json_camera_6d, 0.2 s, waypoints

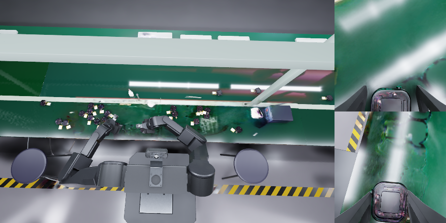R -172 130 1243, -59 36 72, -20 -93 30, 43. L -366 93 1284, 31 -18 93, 84 52 -17, 61. Camera 1261, 1 -33 -95
{"right": {"position": [-0.172, 0.130, 1.243], "rotation": [-0.781, -0.027, -0.624, -0.205, -0.933, 0.296], "gripper": 0.043}, "left": {"position": [-0.366, 0.093, 1.284], "rotation": [0.455, -0.832, -0.315, 0.835, 0.522, -0.172], "gripper": 0.061}}

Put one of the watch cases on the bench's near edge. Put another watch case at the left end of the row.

{"right": {"position": [-0.170, 0.137, 1.268], "rotation": [-0.796, -0.038, -0.605, -0.204, -0.923, 0.326], "gripper": 0.032}, "left": {"position": [-0.365, 0.093, 1.285], "rotation": [0.454, -0.833, -0.316, 0.836, 0.521, -0.173], "gripper": 0.062}}
